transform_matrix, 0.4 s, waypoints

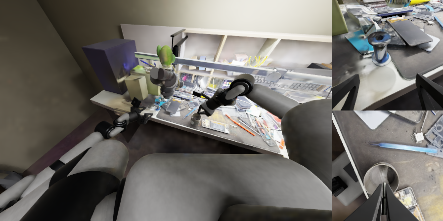R 425 -141 97, 28 30 -91, 76 -65 1, 4. L 465 168 55, 68 -66 -32, -70 -71 0, 73. Base. Camera 63 58 489, 69 -1 -72, 0 -100 2
right matrix: 0.591 0.758 0.276 0.425 0.694 -0.652 0.304 -0.141 0.410 0.012 -0.912 0.097; gripper: 0.004
left matrix: 0.231 -0.700 0.676 0.465 -0.221 -0.714 -0.664 0.168 0.947 0.003 -0.320 0.055; gripper: 0.073
base: 0.000 0.000 0.000

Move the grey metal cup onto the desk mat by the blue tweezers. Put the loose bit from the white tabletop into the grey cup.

right matrix: 0.570 0.785 0.243 0.421 0.724 -0.619 0.303 -0.129 0.388 0.004 -0.922 0.098; gripper: 0.000
left matrix: 0.232 -0.699 0.676 0.465 -0.223 -0.715 -0.663 0.168 0.947 0.003 -0.322 0.055; gripper: 0.074
